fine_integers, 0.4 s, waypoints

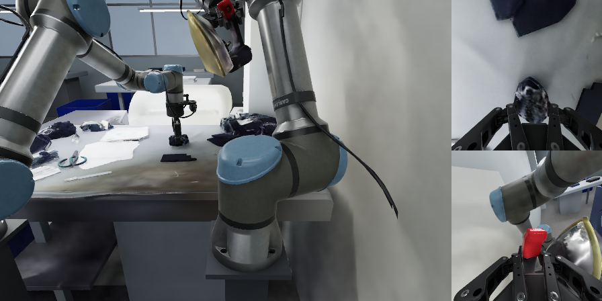R 381 -282 480, -84 -36 -40, -23 91 -34, 36. L 648 -35 25, -1 0 -100, -96 -29 1, 55. Camera -433 -277 412, 93 2 -37, 2 -100 -1
38143,-28183,47963,224,-20159,5039,3556,64829,-3539,2533,25214,-18671,-103,5545

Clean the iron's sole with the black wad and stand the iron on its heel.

38148,-28186,48069,250,-20185,5008,0,62270,-6363,10805,24025,-17696,3908,1634
